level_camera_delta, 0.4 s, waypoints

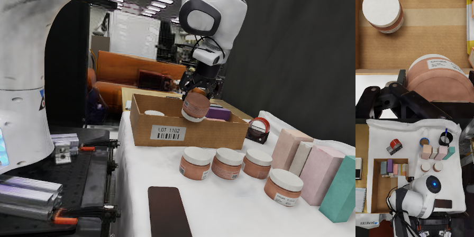R 93 159 728, -10 94 33, 97 1 26, 86. Camera 347, 6 31 95, 98 -19 0

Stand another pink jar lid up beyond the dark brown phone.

R529491343549498512460
